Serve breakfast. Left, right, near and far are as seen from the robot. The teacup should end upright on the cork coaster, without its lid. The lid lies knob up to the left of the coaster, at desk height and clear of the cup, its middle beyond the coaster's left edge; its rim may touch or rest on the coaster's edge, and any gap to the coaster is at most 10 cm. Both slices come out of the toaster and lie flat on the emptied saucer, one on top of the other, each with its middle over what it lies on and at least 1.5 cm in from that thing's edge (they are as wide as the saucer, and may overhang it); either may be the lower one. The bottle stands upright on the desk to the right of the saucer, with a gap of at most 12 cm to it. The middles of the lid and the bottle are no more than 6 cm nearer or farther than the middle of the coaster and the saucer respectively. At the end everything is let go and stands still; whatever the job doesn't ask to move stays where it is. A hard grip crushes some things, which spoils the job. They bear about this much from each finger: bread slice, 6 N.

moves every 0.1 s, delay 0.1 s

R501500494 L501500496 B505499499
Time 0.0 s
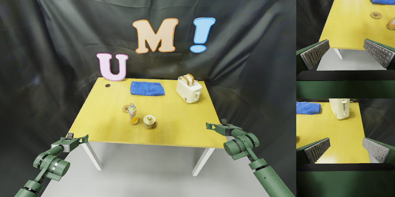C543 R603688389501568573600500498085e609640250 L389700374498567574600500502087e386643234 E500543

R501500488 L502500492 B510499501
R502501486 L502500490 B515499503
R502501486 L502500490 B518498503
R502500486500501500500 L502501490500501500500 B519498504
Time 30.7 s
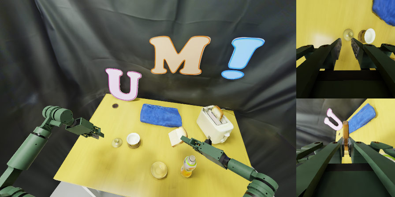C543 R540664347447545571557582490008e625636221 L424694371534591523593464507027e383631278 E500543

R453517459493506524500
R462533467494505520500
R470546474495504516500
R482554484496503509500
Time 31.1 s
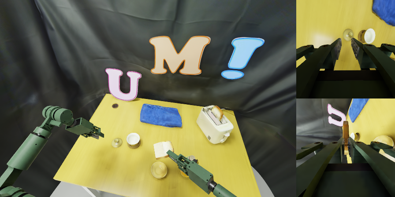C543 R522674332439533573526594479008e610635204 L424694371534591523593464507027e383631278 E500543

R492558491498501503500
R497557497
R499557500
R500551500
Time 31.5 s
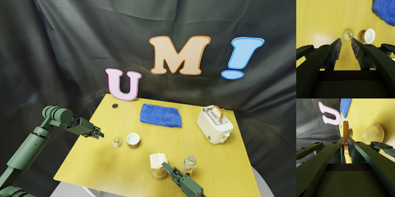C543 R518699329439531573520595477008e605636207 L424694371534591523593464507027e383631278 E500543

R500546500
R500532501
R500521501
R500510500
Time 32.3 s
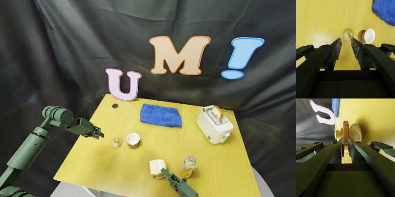C543 R518717329439531573520595476008e602640216 L424694371534591523593464507027e383631278 E500543

hold
R500500500500500500518
R500500500500500500518
R500500500500500500514
R500500500500500500505
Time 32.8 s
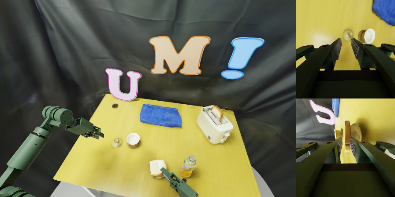C543 R518717329439531573520595476022e602640216 L424694371534591523593464507027e383631278 E500543

hold
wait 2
R509500490
R518500479
R523495473
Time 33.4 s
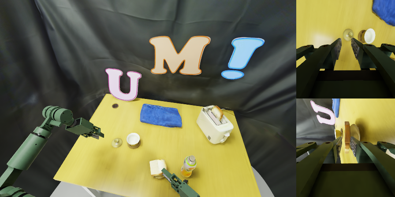C543 R521717326439531573520595477024e604639214 L424694371534591523593464507027e383631278 E500543

R523489472
R514464484
R505441498
R503432503
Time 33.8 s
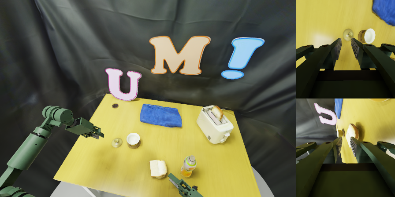C543 R528705318439531573521595476024e613634202 L424694371534591523593464507027e383631278 E500543

R503432503
R511435509501499496500
R519438515502498492500
R534453526504496486500
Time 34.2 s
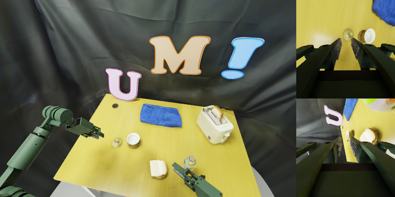C543 R530681320439533572524594477024e617628194 L424694371534591523593464507027e383631278 E500543

R546468534506495480500
R553483539508494477505
R555494540508493476505
R557499541507493474506
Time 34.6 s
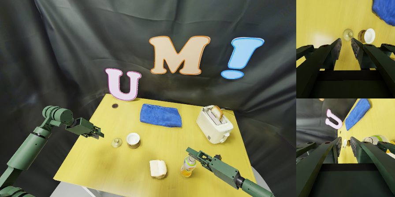C543 R551667336446545571554583488025e637627209 L424694371534591523593464507027e383631278 E500543

R557500541508493474500
R557501542508493475505
R558502541507493475500
R558501541507493475500
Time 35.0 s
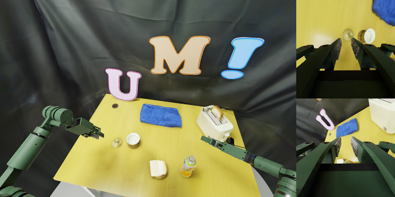C543 R575667353457556571582557504028e655619229 L424694371534591523593464507027e383631278 E500543

R558500541507494475500e518480529
R558500541508494475505e512484525
R556501541508493475505
R556503542507494476505
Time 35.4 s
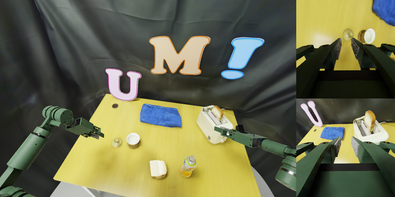C543 R600668370472561574596522518030e663610242 L424694371534591523593464507027e383631278 E500543

R554503544506495478500
R543510547504497486500
R533516551502499494500
R522514540
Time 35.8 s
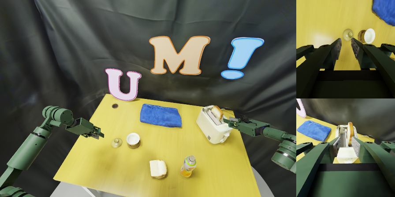C543 R620672390484562577597495525032e664606253 L424694371534591523593464507027e383631278 E500543

R514510529
R506506515
R501500504
hold
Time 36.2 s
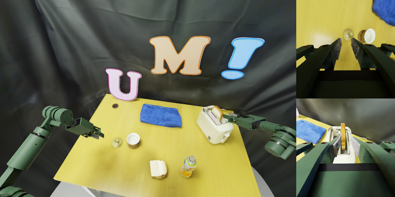C543 R625676400484561577597493525032e661605262 L424694371534591523593464507027e383631278 E500543

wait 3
R497506501499497503493
R494511503498494507493
R496512511499496505493
R497513518e493489526
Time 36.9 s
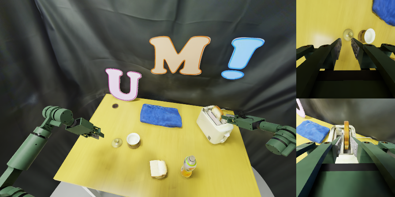C543 R623679400477562575595499530026e662602265 L424694371534591523593464507027e383631278 E500543

R494513517e491493525
R496512515
R497506509499500500486
R498501502499500500486
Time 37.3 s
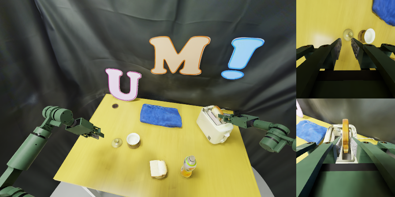C543 R621684407476561575595500530024e658599275 L424694371534591523593464507027e383631278 E500543

R500499501500500500489
hold
hold
hold
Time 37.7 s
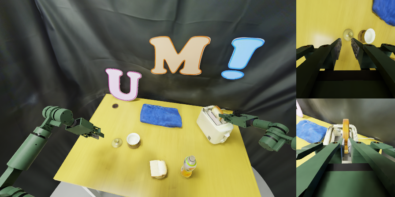C543 R621685408476562575595501530008e658598276 L424694371534591523593464507027e383631278 E500543

hold
R500489500
R500478500
R501468500
R501463500
R501469501
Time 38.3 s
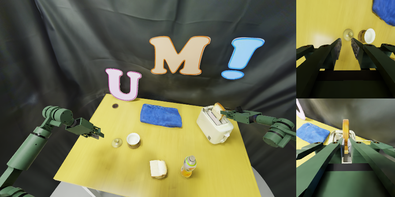C543 R621675408476562574595501530008e662593275 L424694371534591523593464507027e383631278 E500543

R500476501
R500488501
R500496501
hold
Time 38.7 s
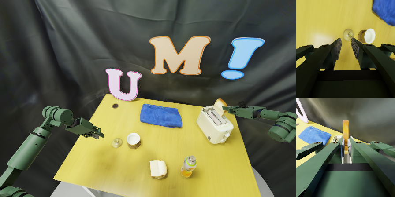C543 R621667408476562575595501530008e664589274 L424694371534591523593464507027e383631278 E500543

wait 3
R489497491499501504500
R478494483498503509500
R465493472496504513500
R454492465495505516500
